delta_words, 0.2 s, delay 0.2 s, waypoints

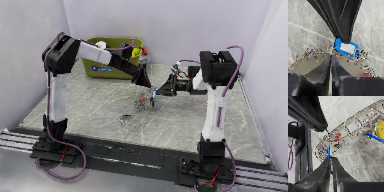R 69 596 782, -95 15 26, 27 80 53, 3. L 26 570 804, 90 39 -18, -19 -2 -98, 3. Camera 705, 0 62 78, 100 0 0

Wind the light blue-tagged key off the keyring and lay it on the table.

R right 1 up 18 away 4 tipnear 21 cw 3 tipleft 7 close 3 L right 1 up 1 away 2 tipaway 0 close 3
